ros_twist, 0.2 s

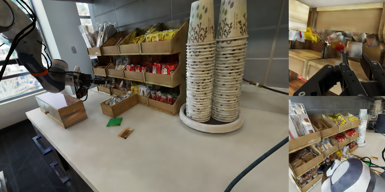R 684 240 102, 74 -62 -25, 60 78 -17, 29. Camera 208 -504 329, 66 65 -38, 66 -75 -12

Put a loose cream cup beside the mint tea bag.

twist: {linear: {x: -0.001, y: -0.002, z: 0.001}, angular: {x: 0.00, y: 0.00, z: 0.00}}
gripper: {position: 0.029}
